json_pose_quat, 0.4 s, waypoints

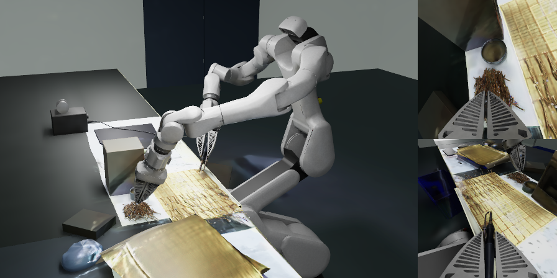R 352 -56 80, 34 63 -70, 88 -47 0, 22. L 686 201 53, 27 -39 -88, -93 14 -35, 3. Camera 975 1683 816, -32 -88 -34, -94 35 0
{"right": {"position": [0.352, -0.056, 0.080], "rotation": [0.197, -0.791, -0.476, -0.331], "gripper": 0.022}, "left": {"position": [0.686, 0.201, 0.053], "rotation": [0.016, 0.609, -0.755, 0.242], "gripper": 0.003}}

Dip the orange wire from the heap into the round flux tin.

{"right": {"gripper": 0.000}, "left": {"position": [0.654, 0.144, 0.078], "rotation": [-0.071, 0.728, -0.677, 0.084], "gripper": 0.000}}
